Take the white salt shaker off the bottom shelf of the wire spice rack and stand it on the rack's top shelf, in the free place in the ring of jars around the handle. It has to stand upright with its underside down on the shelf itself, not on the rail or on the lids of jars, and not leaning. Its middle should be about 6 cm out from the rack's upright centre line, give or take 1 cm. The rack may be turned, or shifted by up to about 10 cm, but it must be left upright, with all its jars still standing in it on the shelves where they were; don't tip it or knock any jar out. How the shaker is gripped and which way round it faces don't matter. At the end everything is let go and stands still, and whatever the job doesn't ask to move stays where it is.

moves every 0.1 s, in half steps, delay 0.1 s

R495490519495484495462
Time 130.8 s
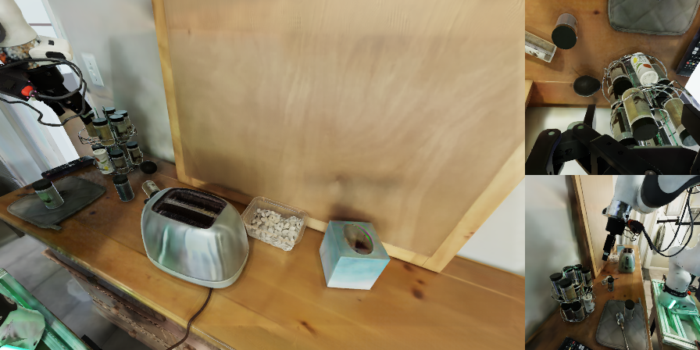C535 R366565405495594533404487524087e351495264

R492478538491470491462
R486472563486456486464
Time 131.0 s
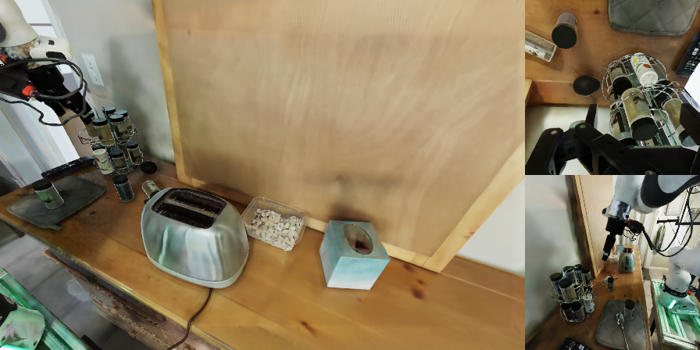C535 R365564405495594533403488520075e351495265

R483468582481450485474
R481474598479448485483
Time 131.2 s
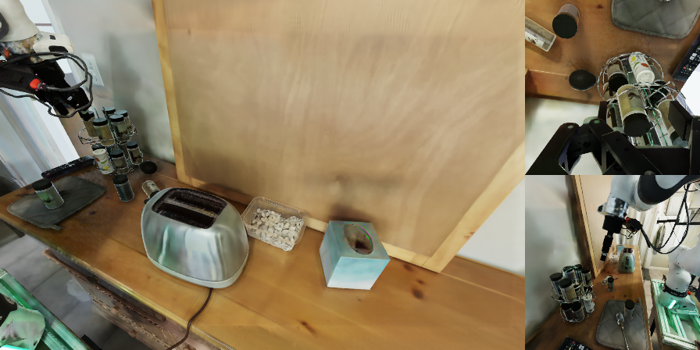C535 R364562410496595530401493509056e353493271

R481480606477448485492
R488488587480462489500
